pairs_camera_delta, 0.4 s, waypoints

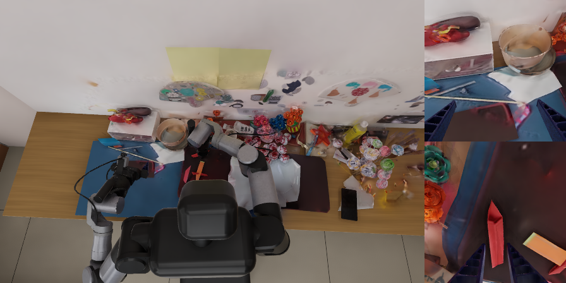R -65 61 1340, 0 33 94, 30 90 -31, 29. L -360 92 1178, 18 -56 81, 98 20 -8, 103. Camera 1308, -2 -35 -94

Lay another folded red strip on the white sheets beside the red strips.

R: position x=+1 y=+4 z=+13 rotation rx=+0.0 ry=+0.2 rz=-0.5 grip=+1
